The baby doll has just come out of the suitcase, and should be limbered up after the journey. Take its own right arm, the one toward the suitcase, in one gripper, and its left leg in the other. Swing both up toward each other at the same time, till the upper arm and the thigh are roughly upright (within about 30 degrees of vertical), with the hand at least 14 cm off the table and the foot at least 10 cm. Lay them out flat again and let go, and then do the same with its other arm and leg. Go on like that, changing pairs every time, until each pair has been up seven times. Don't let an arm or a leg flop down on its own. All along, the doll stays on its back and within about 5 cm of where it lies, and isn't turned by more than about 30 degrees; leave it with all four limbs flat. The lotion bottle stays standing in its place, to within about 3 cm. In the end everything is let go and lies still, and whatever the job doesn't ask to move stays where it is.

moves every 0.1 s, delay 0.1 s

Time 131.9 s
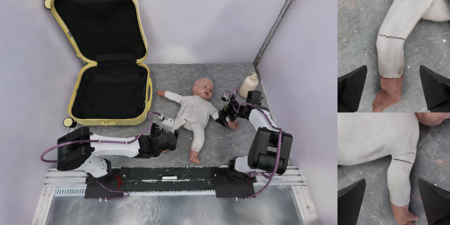C560 R571721372438559551562498578087 L497724344529559575594498466082

R510505495510499506500 L503509498498503499500
R506506499507499507500 L504508498498503499500
R503505502506499507500 L504506498498503499500
R505506503505500507500 L503508498498503499500
R505507501504502507500 L501509497497503500500
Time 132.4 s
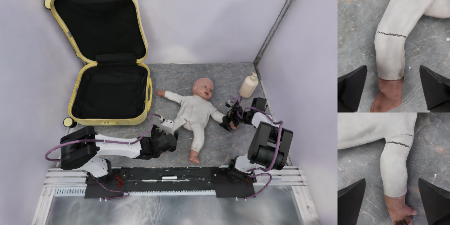C560 R575728371438558552562496579087 L497726344529559575594497466082

R501499500505501507500 L502507498498503500500
R500497501505501508500 L503506498498503500500
R499496502504501508500 L503506498498503500500
R499498501503502509500 L502506497497503500500
R499497501503502508500 L501506497497503501500
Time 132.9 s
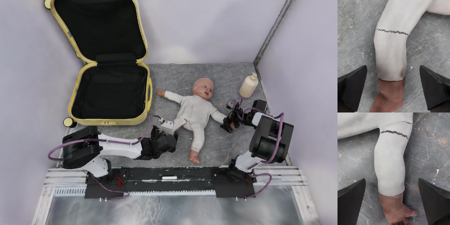C560 R577732371438559551562498578087 L497729344529559575594498466082

R499494502504502508500 L501506497497503501500
R498494500503502509500 L500507497497503501500
R497495499502502509500 L499507497497503501500
R496493498502502509500 L500506497497503501500
R496491498503501509500 L501504497497503501500
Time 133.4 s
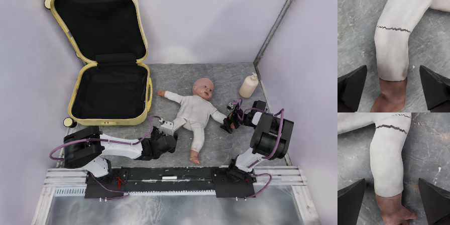C560 R578735372437559551563499578087 L496730344528560575594499466082

R496489499503502508500 L502503497498503500500
R496489499503502508500 L502502497498503500500
R496489499503502507500 L502501497498503500500
R496489499503502507500 L502501497498503500500
R496490498503501507500 L502501497498503500500
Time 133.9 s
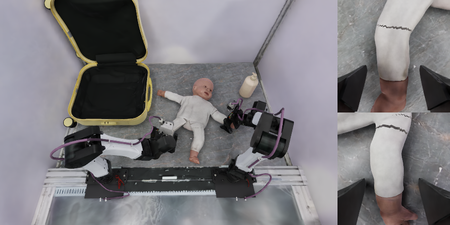C560 R578735372437558552563500577087 L496731343529560575594498465082

R496490499503501506500 L502501498
R496490500503500504500
R497492501502500502500
R498495501
hold
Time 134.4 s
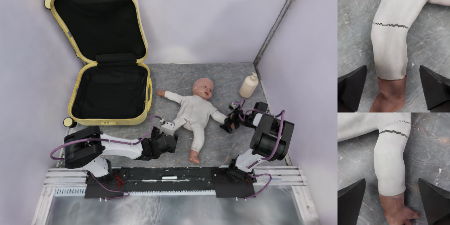C560 R577732371435553554564501577087 L497731343530561573593498463082

hold
hold
hold
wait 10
R501501500500500500460 L499499501500500500460
R501502500500500500460 L500499500500500500460
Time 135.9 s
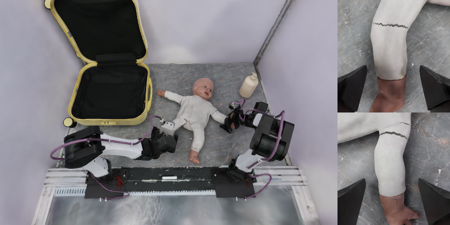C560 R577732371435553554564501577062 L497731343530561573593498463059

R502505493493501497460 L495502497498500503460
R503508487487502495478 L491505494495501507484
R505502483481503490482 L488503492492501510486
R508497482477504484486 L485500489489501513486
R511490486477504479487 L485497488487501514486
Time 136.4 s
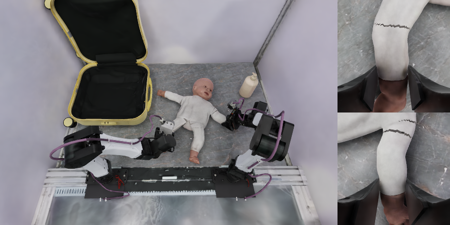C560 R575731369438563547564507577040 L496730343528565571593499463044

R513485490479505477488 L485495488487501514490
R512482494480505477488 L485493489487501514490
R512480497482505477490 L485491489487501514490
R510478499483504477490 L485488490487501514490
R510477501485504477490 L486486490487501514490
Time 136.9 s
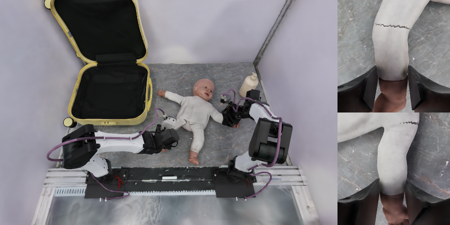C560 R574725368454583531565508575040 L495725342523575562593503462044

R509477505486503477490 L487484492487501514490
R508478508486503477490 L490482494488500513490
R507479511487502476490 L493480497489501513490
R505479512488502476490 L496479499489501512490
R503479513489501476490 L500477504491501510490
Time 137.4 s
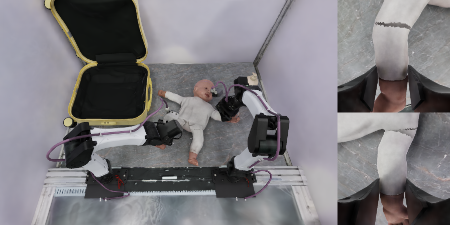C560 R572718370473596512566509574040 L496717343516582554592507462044

R501479515490501477490 L503475508493501509490
R499480516490500478490 L508475512495501507490
R497481517491499478490 L512475517496501505490
R495484518491499479490 L516478521498501504490
R494486519492499480490 L520480525499502502490
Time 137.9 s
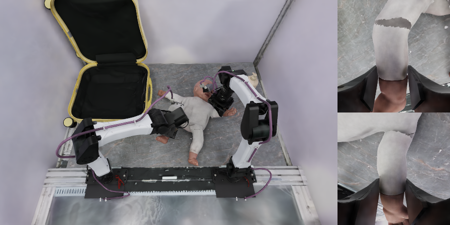C560 R568713373492600497566508575040 L499708347512586549592509462044

R493489521494499483490 L522485527
R492491522497499485490 L523490527500501501490
R492495523500499488490 L521494523
R493497523502499490490 L518497520
R495500523504500492490 L514499514499501501490
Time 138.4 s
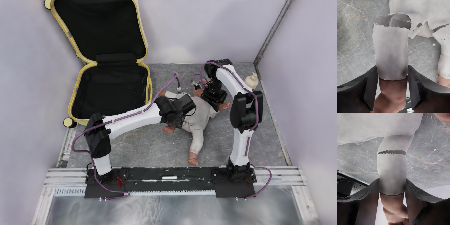C560 R563711379505599486563508577040 L507704357512586550592509463044

R497501523505500493490 L511500510499501500490
R498503524509499497490 L507500504500499499490
R499504527512498500490 L503499499500498498490
R502505527517497506490 L498501492501496497490
R503505527521496511490 L493503484501495497490
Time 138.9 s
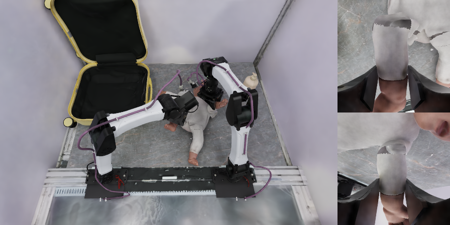C560 R559712382502599489562508578040 L508704358512586550592509463044

R510503521524494514490 L488508475502493496490
R516500517525495517490 L484513471502492496490
R518502516527493518490 L487520471502493495490
R519503514527492519490 L491526475503493494490
R523506512527491519490 L498531483505494493490
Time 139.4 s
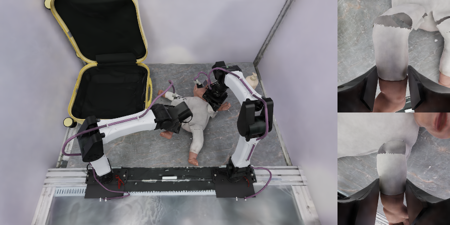C560 R563713379477597509559507581040 L501708348513584553594506467044

R526510510527491518490 L504533489507495492490
R527515509527492517490 L508531496509496491490
R528520509526493515490 L513526502512497488490
R525523511526494514490 L517517507515497486490
R521524514525495514490 L520509512517497484490
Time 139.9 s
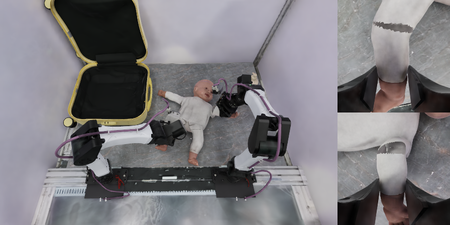C560 R571718373451582528556506583040 L496725341512582555595507469044

R516522518526496515490 L521502513518497483490
R512515521528496516490 L520501513517498484490
R508511522527497516490 L517501510516498486490
R507509521525497515490 L515501509513498488490
R505503521521497510490 L513497508510498490490
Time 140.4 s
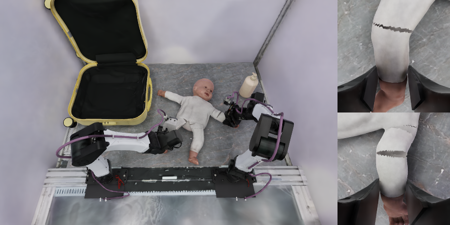C560 R576730370437566541558505582040 L497732342520572566595502469044

R504501518517498507490 L511499506508499492490
R504501515514499505490 L508501504506499494490
R504504512512499504490 L506503503504498495490
R504506510510499503490 L504504502503498497490
R505508507507499501490 L502505500502498498490
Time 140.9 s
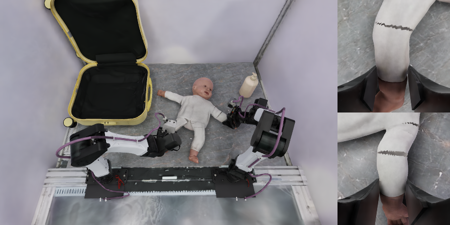C560 R576731372432556547558503581040 L498732343523567570595500469044

R505509505505499500490 L501507499501498499490
R505511502503500499490 L499508498
R506512500501500499490 L497510498500499501490
R506512500 L497510497
R506511500 L497509497
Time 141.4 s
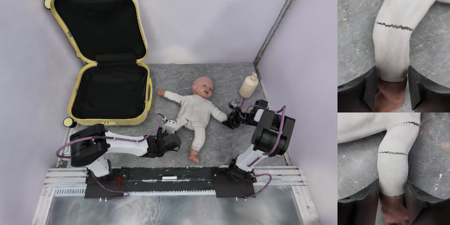C560 R576732372430552548558503581040 L498732343524566571595499469044

R506511500500500497490 L497509497
R506510499500500497490 L497509497
R506510499500500497490 L497509497
R506510499500500496490 L497509497
R506510499500500497490 L497509497
R506510499500500496490 L497509497
R506510499500500496490 L497509497
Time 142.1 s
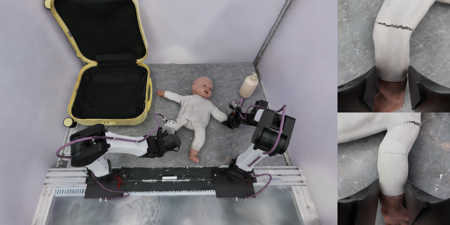C560 R576732372429552548558503581040 L498732343524566571595499469044

R506509499500500496490 L497509497
R506509499500500496490 L497509497
R506496499500500496540 L497496497499499502540
R506482499500500496540 L497483497499499502540
R501473497495502498540 L495481496498499503533
R496462497491504500512 L495478497498499503500
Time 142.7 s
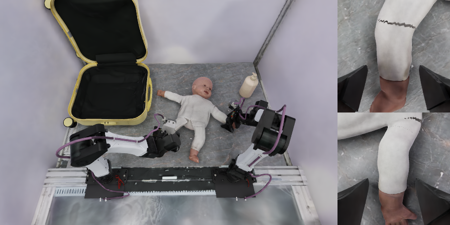C560 R577731371431555547558504581083 L496731343522567571595501470082

R489454507492504499508 L499476498
R481453511491504498500 L499478497
R477458512492503498500 L500479497499499502500
R475462515492503498500 L505476498
R474464518493504497500 L509474498500500500500
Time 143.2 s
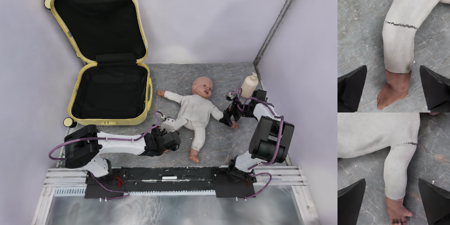C560 R570718376434561543558506581087 L496725343520568570595503470082

R474467519495503497500 L510475497
R471470520495503497500 L513477496501501499500
R470472521495503497500 L516478495502501499500
R467474522495502496500 L519478495502501498500
R464479524495501496500 L521481495503500498500
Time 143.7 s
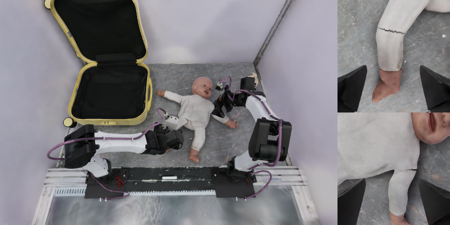C560 R557709383436566539556505583087 L502718341524567570595500468082

R463484523494501496500 L521486496
R464486522494502496500 L520490496502500501500
R463487523494501496500 L522492495502500501500
R463487523494501496500 L523492494503501501500
R468489520495501497500 L522492494
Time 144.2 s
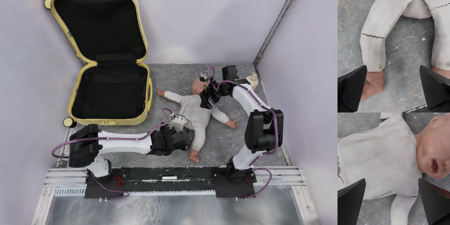C560 R543707391438571533553507585087 L509716340526566571594498467082

R468491519495501497500 L524493494503501500500
R466493518495500497500 L526493494
R472492516496501498500 L522493496
R470493517496500497500 L526494494503501500500
R469495516495501497500 L526495493503502500500
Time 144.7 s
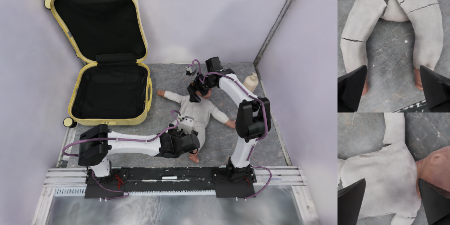C560 R530707398440576526550510586087 L519715337529564571593497464082

R465496521495500496500 L532497492504502500500
R462499520495499497500 L537497491504503499500
R465503516495500496500 L537500491504502498500
R468504515495500496500 L535502492503502497500
R470505514495501496500 L528508495503501496500
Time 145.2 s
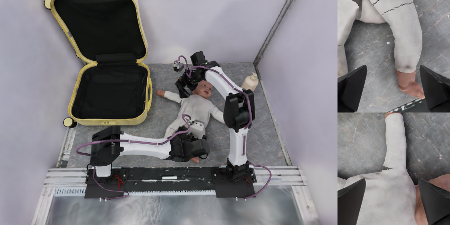C560 R516711407443580520547512588087 L530718333532563571592498460082

R470505514495500497500 L522512497503500496500
R472509513496501497500 L515515499502499497500
R473511513496501497500 L510517499502499498500
R472516515498501499500 L506519499
R471518517500501500500 L503519498
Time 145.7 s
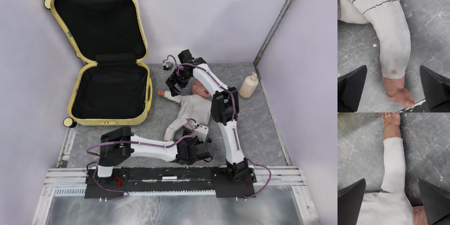C560 R506717413445582516545513588087 L534723333534562571591496460082

R477514513 L501516498
R481514510502502501500 L501514499
R485511509503502502500 L501512499
R486509509504502502500 L501512498
R487508508504501502500 L501511498
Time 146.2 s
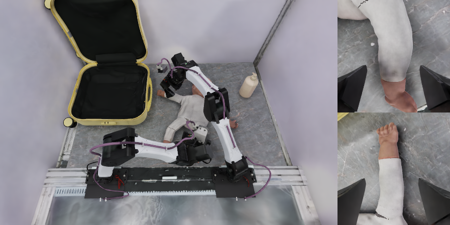C560 R500725417445582516545513589087 L534727333535561571591495460082

R490510504 L500511498502499502500
R493513500500501501500 L500510499
R495513498 L499509498
R495508499 L499509498
R494505500501501501500 L498508498
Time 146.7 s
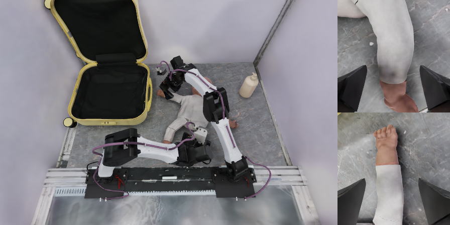C560 R499730416445582516545512589087 L534729333534561571591496460082

R495502498500501501500 L498508498
R495498498500501501500 L498509498501500503500
R495498497 L498508498501500503500
R495498497 L499507498
R495495498 L499506498
